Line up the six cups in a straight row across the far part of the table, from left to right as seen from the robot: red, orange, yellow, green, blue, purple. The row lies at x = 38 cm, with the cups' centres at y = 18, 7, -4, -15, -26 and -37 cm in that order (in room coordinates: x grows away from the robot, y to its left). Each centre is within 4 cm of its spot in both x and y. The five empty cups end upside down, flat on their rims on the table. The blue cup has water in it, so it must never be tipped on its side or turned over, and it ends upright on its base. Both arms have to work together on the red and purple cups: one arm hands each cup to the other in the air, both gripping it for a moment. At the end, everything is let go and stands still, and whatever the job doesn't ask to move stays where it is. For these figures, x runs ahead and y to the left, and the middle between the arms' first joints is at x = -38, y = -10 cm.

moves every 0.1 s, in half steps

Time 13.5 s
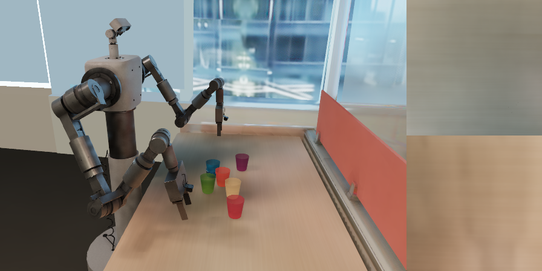C520 R483681519526597500492502400094e416663509 L524673731501600502491502400094e469647741

R519500506501500498500e506500506
R563502527503500491500e523500527
R621498547504498480500e543496548
R663492567503496473500e563490565
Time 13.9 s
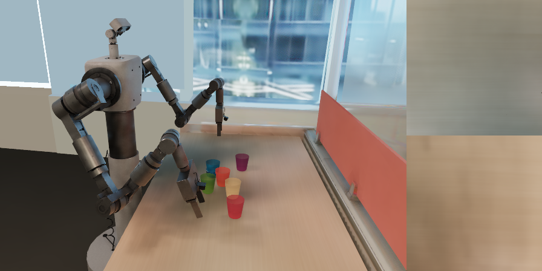C520 R502680524535594500493503400094e423662515 L524673731501600502491502400094e469647741

R683482582501494471500e572482575
R681474590497492472500e573476577
R661470587494492473500e563474570
R624472577495492477500e546478558
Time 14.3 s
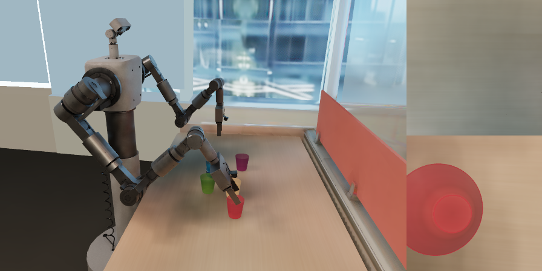C520 R538674540554584499498500400094e436657528 L524673731501600502491502400094e469647741

R571482551496494486500e527486539
R525494525e509494518
R503502511
R496504505
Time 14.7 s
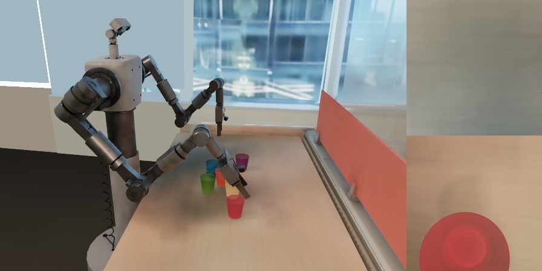C520 R545672544558581499500499400094e439656532 L524673731501600502491502400094e469647741

R496504505
R496504505
R499502504
R499502504
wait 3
R484500503e489506501
R453500508e470518503
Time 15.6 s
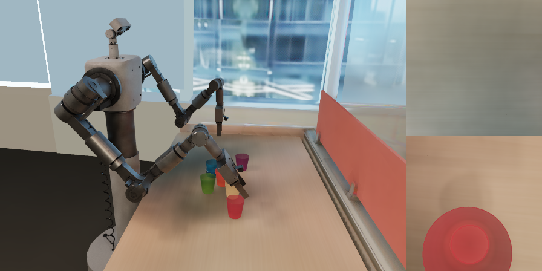C520 R542672545558581499500499400094e438656532 L524673731501600502491502400094e469647741

R446502510e467520504
R471504505e480510502
R493502502
hold
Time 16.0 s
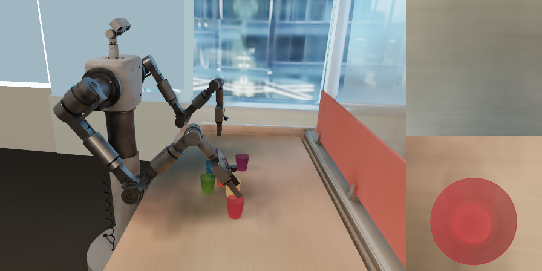C520 R537672546558582499501499400094e434659533 L524673731501600502491502400094e469647741

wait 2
R501508498
R501518498
R498524499
R498526499
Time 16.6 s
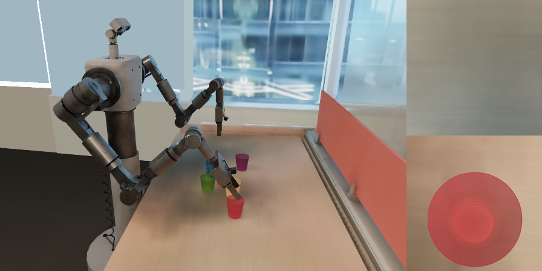C520 R536676546558582500501499400094e432660533 L524673731501600502491502400094e469647741

R498528499
R500528500
R500528500
R500526500
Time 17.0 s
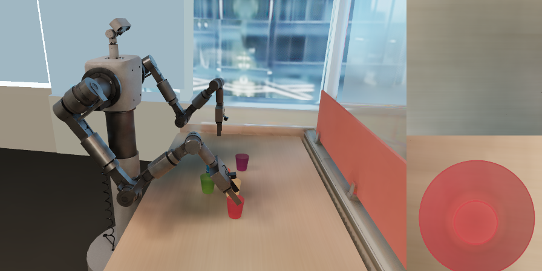C520 R537681547558582500501499400094e429661533 L524673731501600502491502400094e469647741

R497526501
R498528499
R500524500
R500520500 Le500498513
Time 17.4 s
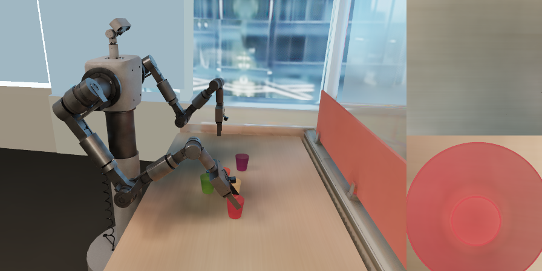C520 R536686547558582500501499400094e426663533 L524673731501600502491502400094e469647741

R500514500 Le502498513
R500510500
R500504500500500500466
R500500500500500500466
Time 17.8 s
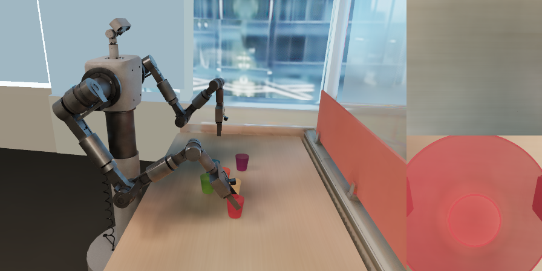C520 R537688547558582500501499400076e425663533 L524673731501600502491502400094e469647742

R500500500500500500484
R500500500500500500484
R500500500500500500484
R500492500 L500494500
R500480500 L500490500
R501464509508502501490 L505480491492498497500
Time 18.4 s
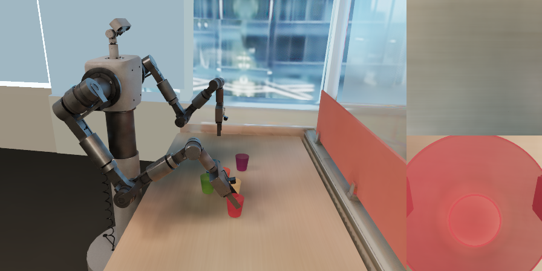C520 R536687547558582500501499400076e426663533 L523673731501600502491502400094e470647742

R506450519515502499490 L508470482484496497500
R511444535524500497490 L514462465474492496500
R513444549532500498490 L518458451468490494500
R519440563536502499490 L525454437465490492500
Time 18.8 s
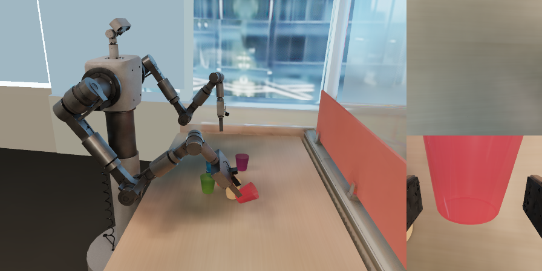C520 R539675554558580515499519402063e432660536 L527664723505598482497482402094e473644737

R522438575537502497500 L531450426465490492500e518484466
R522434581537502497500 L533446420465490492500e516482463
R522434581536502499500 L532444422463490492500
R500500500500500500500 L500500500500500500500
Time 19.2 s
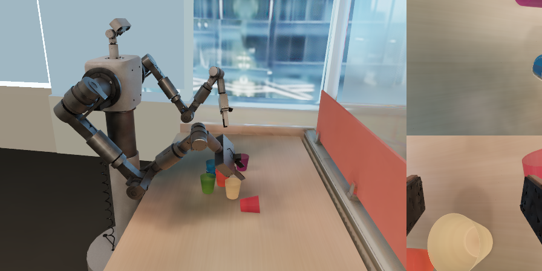C520 R543663569560574532499541409060e437656544 L533655709512591461501461408094e476641729

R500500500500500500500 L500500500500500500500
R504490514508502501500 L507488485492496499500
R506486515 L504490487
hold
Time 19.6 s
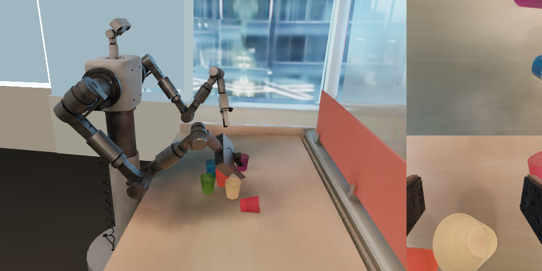C520 R543662570560573533498543410060e437656545 L533654708512591460503459409094e476641729

hold
hold
L503502497498500499500e497502501
L510504482497500497500e494506498
L516508463494502494500e490510492
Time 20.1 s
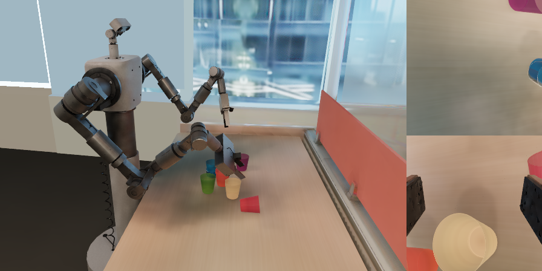C520 R543662570560573533498543410060e437656545 L534654707514590459502459409094e476641729

L522512446488502492500e487514489
L528514429484502491500e481518487
L531514413482502490500e480520485
L532512399478502489500e475522481
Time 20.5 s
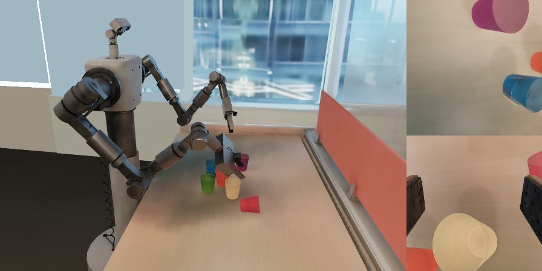C520 R543662570560573533498543410060e437656545 L541657690520583448497447415094e471645725

L530510386474502489500e472524478
L527506376470500490500e468526477
L524502371468500489500e464528475
L519496367465498491500e462528475
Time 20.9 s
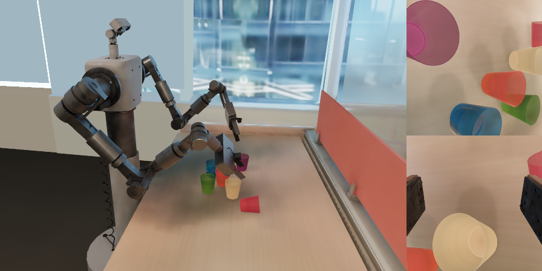C520 R543662570560573533498543410060e437656545 L547657667526569433492432427094e465650721

L513488367463496492500e460526474
L507482372462494494500e458526473
L503478377461494496500e456524473
L502474387461492497500e456522473
